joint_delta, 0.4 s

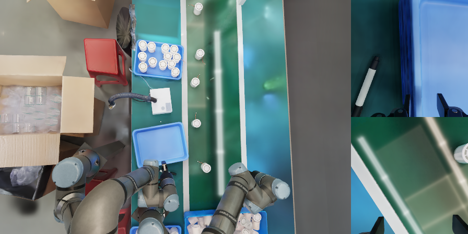R joints -108 -116 -107 -48 90 153, 506 -529 216, 0 0 -100, -17 99 0, 87. L joints -143 -121 -129 -25 113 167, 236 -135 107, 27 31 -91, 61 68 41, 37. Camera 377 51 1242, 12 -5 -99, 62 -78 12

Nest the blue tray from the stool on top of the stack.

R500500500500500500499 L491538507450499490516
